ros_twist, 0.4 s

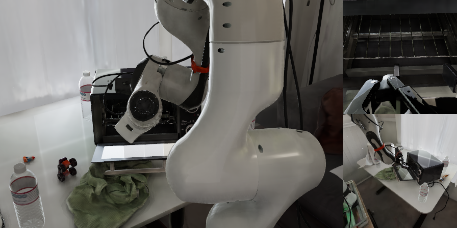R 594 -37 142, 77 -27 -58, -34 -94 0, 62. Camera -418 307 767, 80 -34 -49, -39 -92 0

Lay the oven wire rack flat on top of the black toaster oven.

twist: {linear: {x: 0.016, y: 0.023, z: -0.004}, angular: {x: 0.00, y: -0.01, z: 0.04}}
gripper: {position: 0.062}
